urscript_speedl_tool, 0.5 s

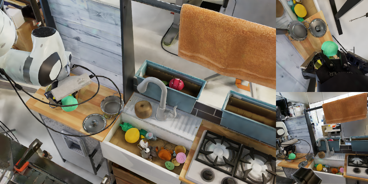R -277 822 626, 0 100 0, -78 0 -63, 55. Camera 921, 0 77 64, 100 0 0

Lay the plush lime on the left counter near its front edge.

speedl(in_tool([0.011, 0.001, 0.082, 0.01, 0.01, 0.04]), a=5)
rq_move(213)
